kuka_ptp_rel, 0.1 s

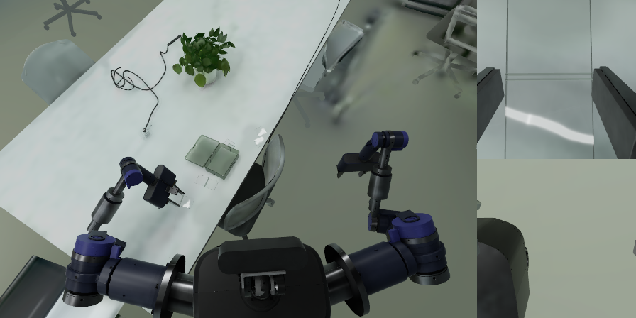R joints 119 -69 -68 -106 13 139 -3, 421 -470 117, 2 -1 -100, -1 -100 1, 90. L joints 66 65 -72 -112 -62 108 51, 360 301 104, -13 -42 -90, -95 30 -1, 51. Camera -91 33 1286, 47 0 -88, -5 -100 -2

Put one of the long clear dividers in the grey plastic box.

L: PTP_REL {A1 -0.69, A2 1.13, A3 0.57, A4 0.92, A5 2.12, A6 -0.35, A7 -2.52}
L: GRIP(44.5)
